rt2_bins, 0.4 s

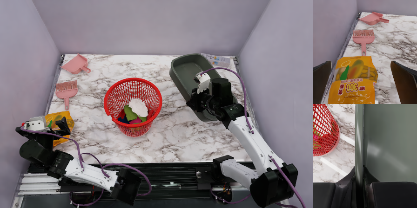R 283 -173 208, 65 51 -56, 54 -83 -13, 8. L 194 420 202, 98 19 -2, 19 -98 0, 104. Camera -174 22 958, 51 -5 -86, -3 -100 4

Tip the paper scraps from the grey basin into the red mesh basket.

0 136 113 94 109 131 117 255 128 128 128 128 128 128 0
